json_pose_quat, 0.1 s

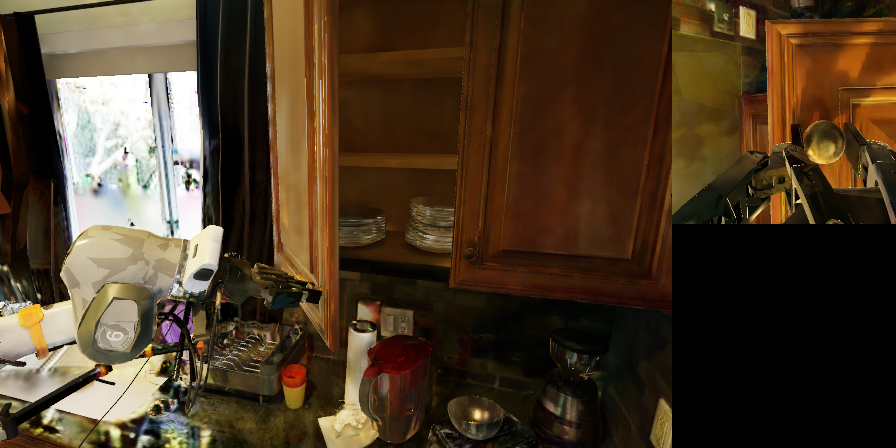R 440 158 599, 95 -3 -32, 3 100 0, 31. Camera 237 -407 856, 39 89 -23, 91 -41 0
{"arm": {"position": [0.440, 0.158, 0.599], "rotation": [0.582, 0.011, 0.813, -0.008], "gripper": 0.031}}

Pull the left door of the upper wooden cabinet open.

{"arm": {"position": [0.426, 0.157, 0.601], "rotation": [0.587, 0.024, 0.809, -0.019], "gripper": 0.000}}
